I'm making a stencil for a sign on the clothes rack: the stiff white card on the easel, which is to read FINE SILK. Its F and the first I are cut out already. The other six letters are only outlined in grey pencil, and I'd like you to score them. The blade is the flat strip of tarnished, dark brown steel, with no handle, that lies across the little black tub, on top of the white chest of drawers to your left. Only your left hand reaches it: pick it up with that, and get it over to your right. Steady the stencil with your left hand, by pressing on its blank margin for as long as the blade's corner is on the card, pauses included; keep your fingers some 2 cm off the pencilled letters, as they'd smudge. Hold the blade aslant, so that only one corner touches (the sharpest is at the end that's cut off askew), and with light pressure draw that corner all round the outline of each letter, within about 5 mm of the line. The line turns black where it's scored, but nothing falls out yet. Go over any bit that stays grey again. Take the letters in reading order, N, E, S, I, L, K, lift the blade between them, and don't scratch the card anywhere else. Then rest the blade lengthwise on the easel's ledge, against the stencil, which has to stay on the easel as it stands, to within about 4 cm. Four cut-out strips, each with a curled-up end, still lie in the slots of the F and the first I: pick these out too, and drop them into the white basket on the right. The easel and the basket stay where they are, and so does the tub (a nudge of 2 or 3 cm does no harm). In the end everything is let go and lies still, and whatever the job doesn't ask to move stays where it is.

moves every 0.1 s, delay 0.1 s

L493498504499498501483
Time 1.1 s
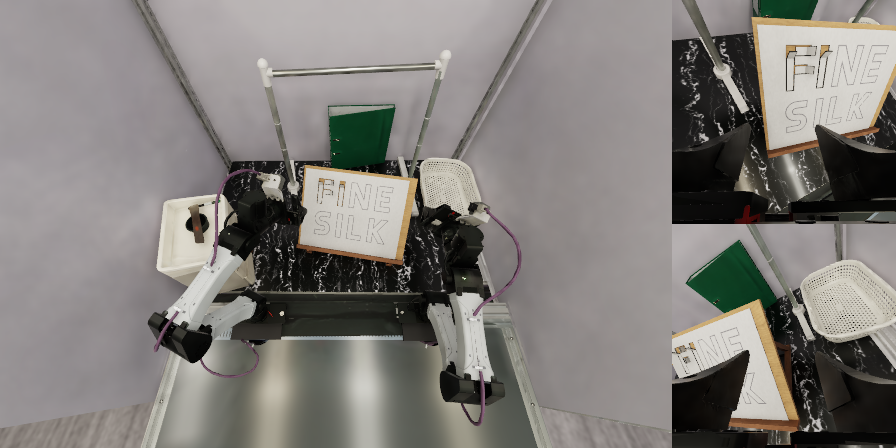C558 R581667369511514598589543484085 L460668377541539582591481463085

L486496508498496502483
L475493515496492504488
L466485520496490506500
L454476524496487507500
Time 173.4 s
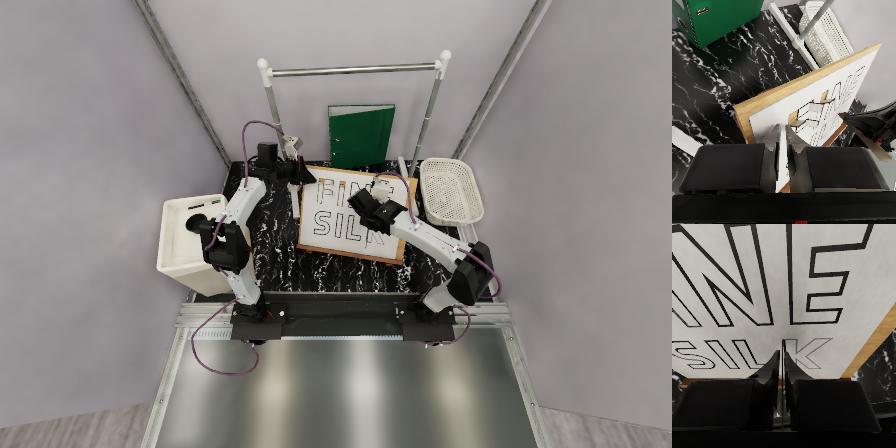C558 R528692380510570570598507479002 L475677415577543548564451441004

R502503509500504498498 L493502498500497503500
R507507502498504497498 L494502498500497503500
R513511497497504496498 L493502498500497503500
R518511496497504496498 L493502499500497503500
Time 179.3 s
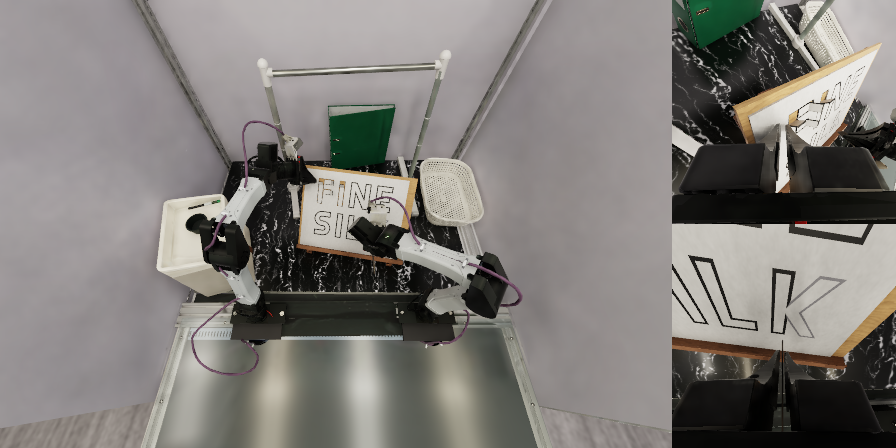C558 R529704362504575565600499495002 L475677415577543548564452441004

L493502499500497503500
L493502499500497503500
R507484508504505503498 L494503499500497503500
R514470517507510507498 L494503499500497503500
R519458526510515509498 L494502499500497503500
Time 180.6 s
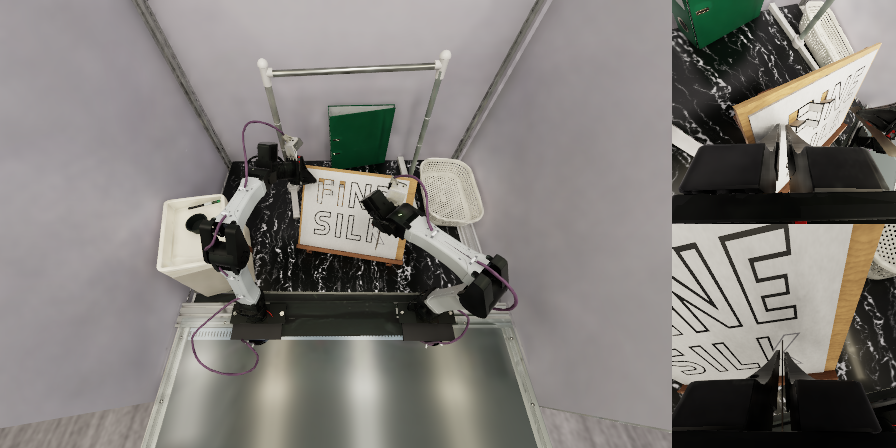C558 R539688376515569571595510469002 L475677415577543548564452441004

R500502498502497503498 L494503499500497503500
R498500500502497504498 L494503499500497503500
R498500501502497503498 L493503499500497503500
R498499501502496502498 L494503499500497503500
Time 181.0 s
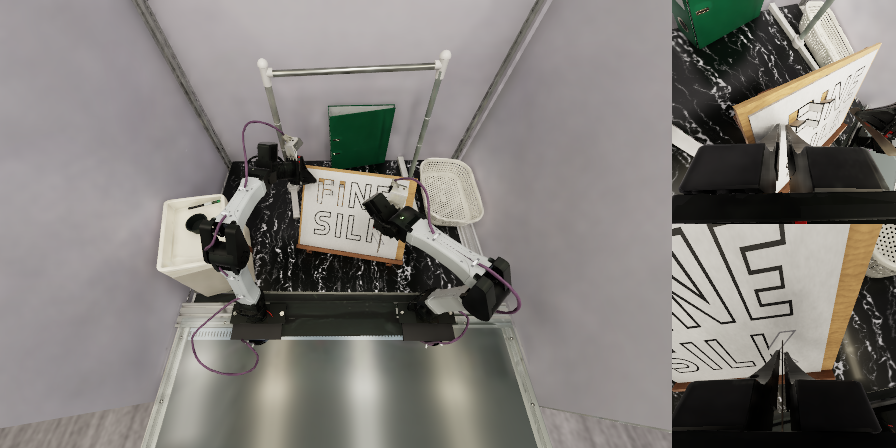C558 R540690375515569571595510471002 L475677415577543548564452441004

R497499501502496502498 L494503499500497503500
R497498500502497503498 L494503499500497503500
R496498501502498503498 L494503499500497503500
R496497501502498503498 L494503499500497503500
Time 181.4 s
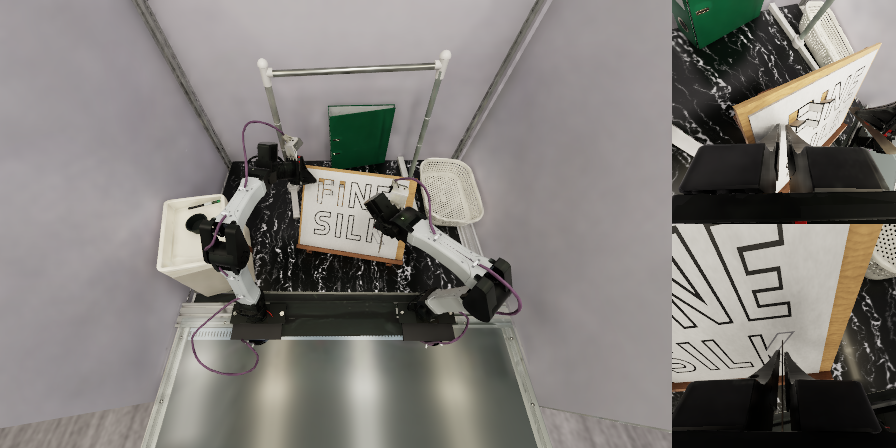C558 R541690375514569571596509472002 L475677415577543548564452441004

R495497507501500502498 L494503499500497503500
R495496513501502501498 L494503499500497503500
R496498513500503500498 L494503499500497503500
R496499514 L494503499500497503500
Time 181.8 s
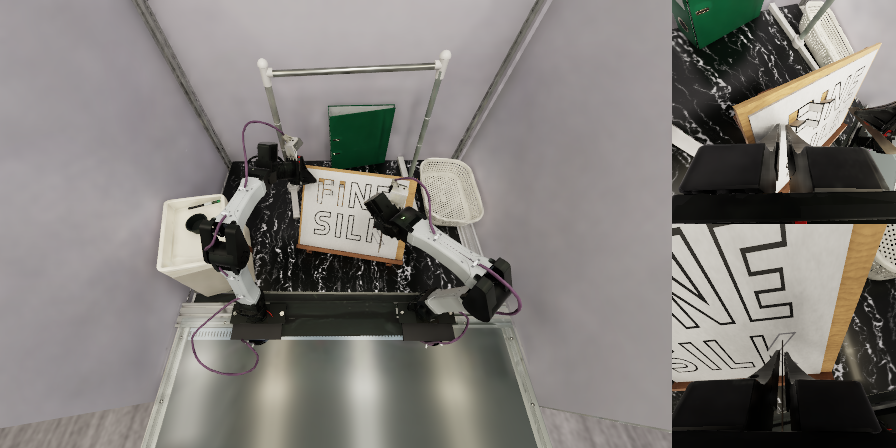C558 R541691376514569571596509472002 L475677415577543548564452441004

R497500511500503500498 L494503499500497503500
R498500509500503500498 L494503499500497503500
R499500510 L494503499500497503500
R501500509501503499498 L494503499500497503500
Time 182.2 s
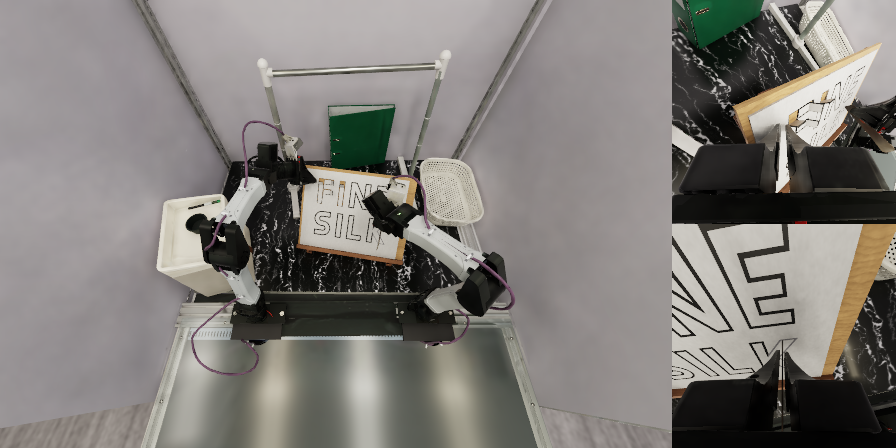C558 R541692378516571569595507471002 L475677415577543548564452441004

R497510502498501498498 L494503499500497503500
R494521495495498497498 L494503499500497503500
R491523493494497497498 L494503499500497503500
R490525492494497496498 L494503499500497503500
R488526491493496496498 L494503499500497503500
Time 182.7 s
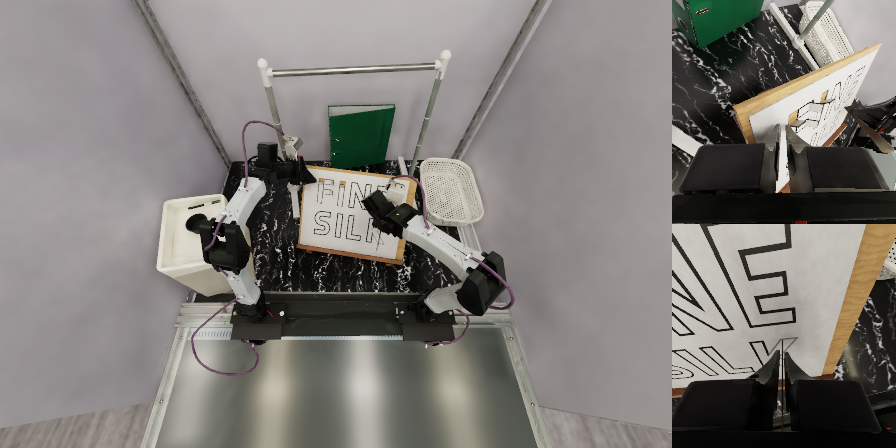C558 R540693378516571569596506471002 L475677415577543548564452441004

R488526491493496496498 L494503499500497503500
R489525491493496496498 L494503499500497503500
R489526491493496496498 L494503499500497503500
R489526491493496496498 L494503499500497503500
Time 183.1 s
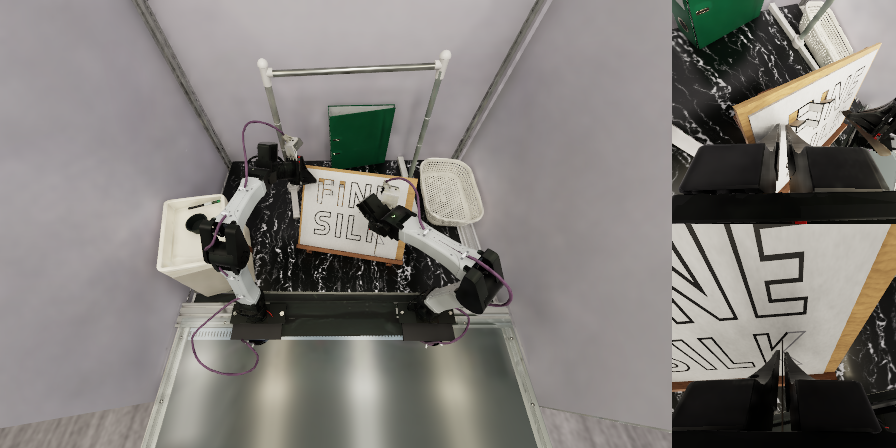C558 R537695376514572568597504475002 L475677415577543548564452441004

R489526490493496496498 L494503499500497503500
R489526490493496496498 L494503499500497503500
R489526490493496495498 L494503499500497503500
R491525491494497496498 L494503499500497503500
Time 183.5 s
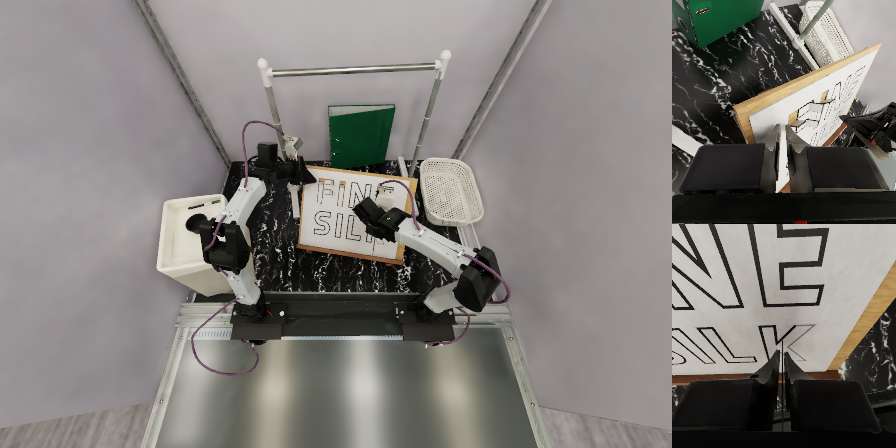C558 R534698374513573567598501480002 L475677415577543548564452441004

R493523492494498496498 L494503499500497503500
R496512495497499499498 L494503499500497503500
R497501497500500502498 L494503499500497503500
R497498493501499503498 L494503499500497503500
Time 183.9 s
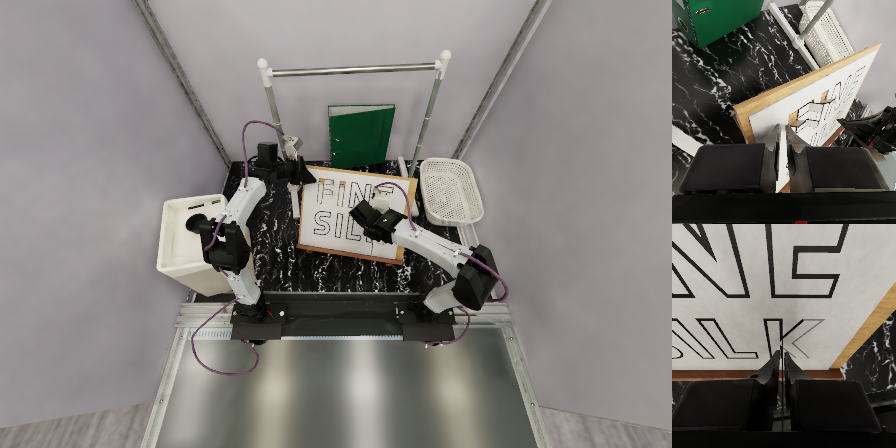C558 R532699373512574566598500482002 L475677415577543548564452441004

R497494489502498504498 L494503499500497503500
R495506484499496501498 L494503499500497503500
R492517481496495497498 L494503499500497503500
R492513493497497498498 L494503499500497503500
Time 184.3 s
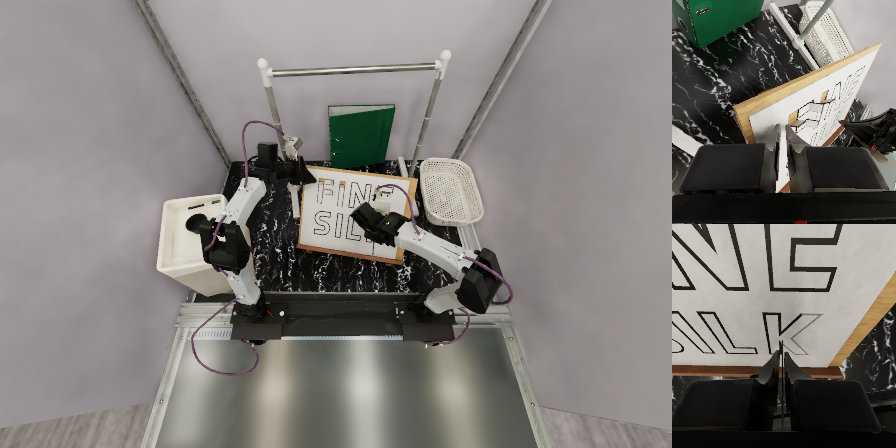C558 R532699370510574567599501484002 L475677415577543548564452441004

R493503506499501500498 L494503499500497503500
R498499512500504500498 L494503499500497503500
R499498513501504500498 L493503499500497503500
R500499512501504500498 L494503499500497503500
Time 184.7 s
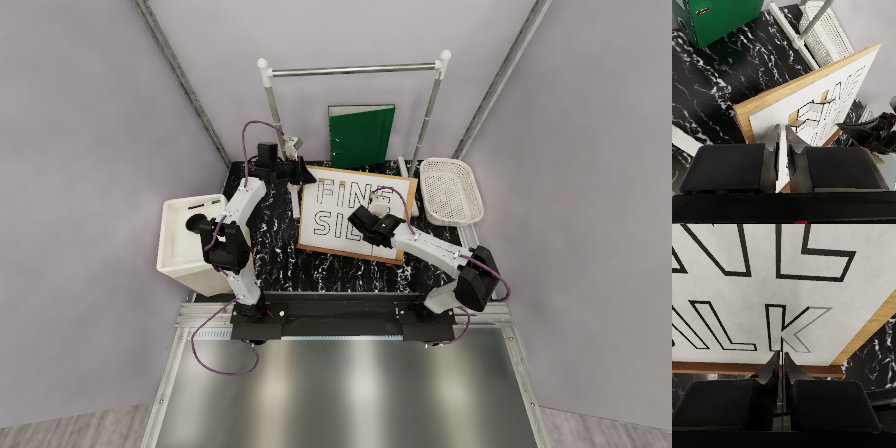C558 R531702370511575565599498486002 L475677415577543548564452441004

R500501510501504499498 L494503499500497503500
R503506500500502497498 L494503499500497503500
R508512491498500495498 L494503499500497503500
R510514488497500494498 L494503499500497503500
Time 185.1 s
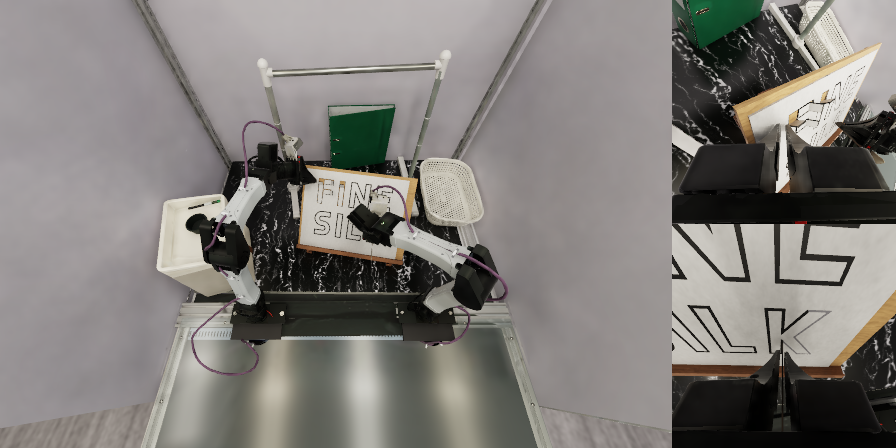C558 R531702370512575565599497485002 L475677415577543548564452441004

R513517486497500494498 L494503499500497503500
R513517486496500493498 L494503499500497503500
R514516486497501493498 L494503499500497503500
R515516486497501493498 L494503499500497503500
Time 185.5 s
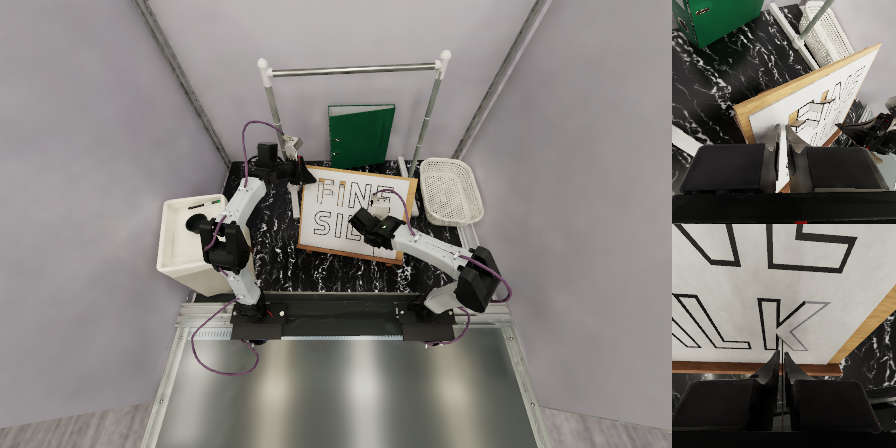C558 R533704368512576564599496486002 L475677415577543548564452441004

R516516486497501493498 L494503499500497503500
R516515486497501493498 L494503499500497503500
R516515487497501493498 L494503499500497503500
R516515486497501493498 L494503499500497503500
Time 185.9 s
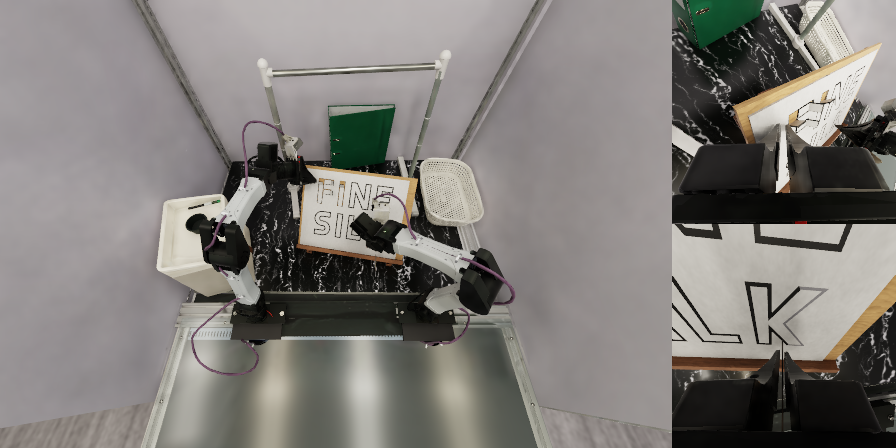C558 R535707364513577563599494488002 L475677415577543548564452441004

R517515486497500493498 L494503499500497503500
R518512491497502493498 L494503499500497503500
R519508497498503494498 L494503499500497503500
R521506498499505494498 L494503499500497503500
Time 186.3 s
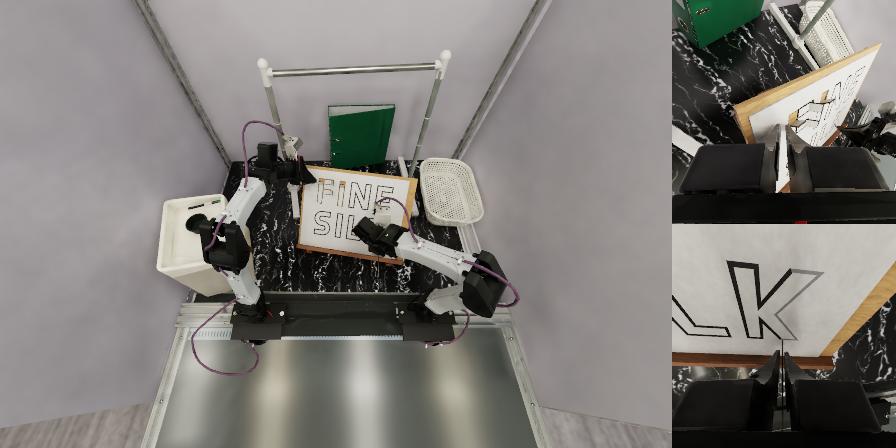C558 R537709362513578561599492489002 L475677415577543548564452441004

R525506497499505495498 L494503499500497503500
R529506495500506495498 L494503499500497503500
R531506495500506495498 L494502499500497503500
R527506496500505494498 L494502499500497503500
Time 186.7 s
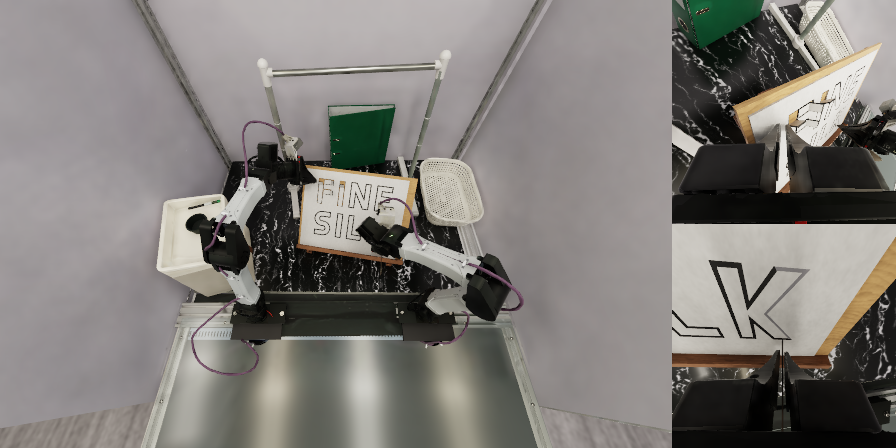C558 R540709361514578561599494486002 L475677415577543548564452441004

R522505497500504494498 L494502499500497503500
R511502497501501494498 L494503499500497503500
R503498497501499495498 L494502499500497503500
R503494493503498497498 L494502499500497503500
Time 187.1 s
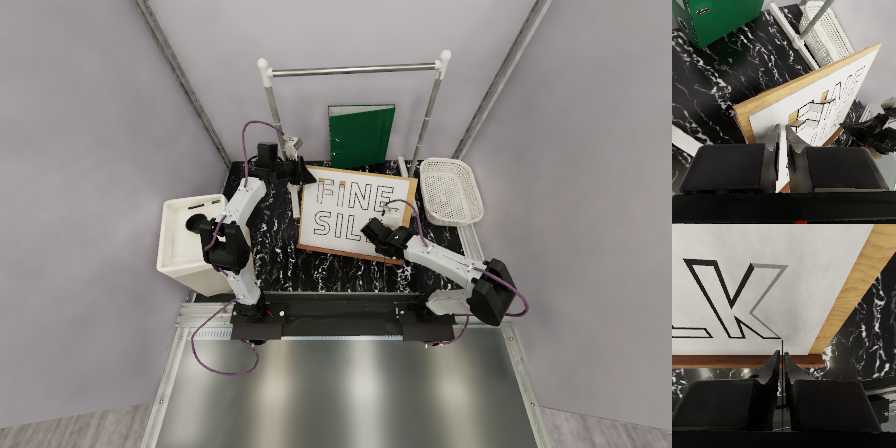C558 R543709360514578561599494484002 L475677415577543548564452441004

R504491490505497499498 L494502499500497503500
R503484493507498504498 L493502499500497503500
R503480498508500508498 L493502499500497503500
R503485502506501505498 L494502499500497503500
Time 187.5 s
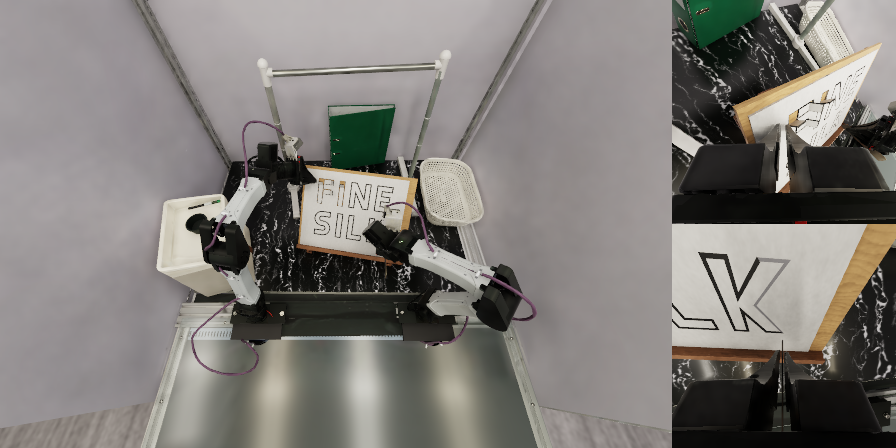C558 R542706358509576565599499487002 L475677415577543548564452441004

R502493502503501502498 L494502499500497503500
R502501502 L494502499500497503500
R502503501 L494502499500497503500
R501503501 L494502499500497503500
